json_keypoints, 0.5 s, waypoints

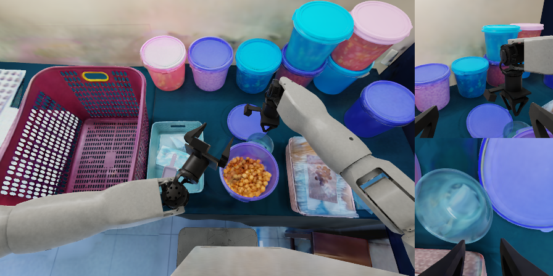R 574 -179 118, -16 2 -99, 97 -17 -16, 34. L 427 36 354, 85 -53 0, -53 -85 0, 90. Base. Head 0 66. Camera 166 61 896, 41 1 -91, 1 -100 0
{"right": {"points": [594.0, -181.1, 236.6, 548.1, -173.8, 122.7, 600.9, -183.3, 113.8]}, "left": {"points": [324.9, 99.7, 354.2, 397.9, -10.2, 353.6, 455.9, 83.2, 353.9]}, "base": [0.0, 0.0, 0.000], "head": [0.000, 1.155]}

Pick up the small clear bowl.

{"right": {"points": [603.3, -175.1, 225.7, 554.1, -166.5, 113.1, 607.3, -176.2, 102.6]}, "left": {"points": [325.1, 99.9, 354.3, 398.2, -10.0, 353.6, 456.0, 83.4, 354.0]}, "head": [0.000, 1.158]}
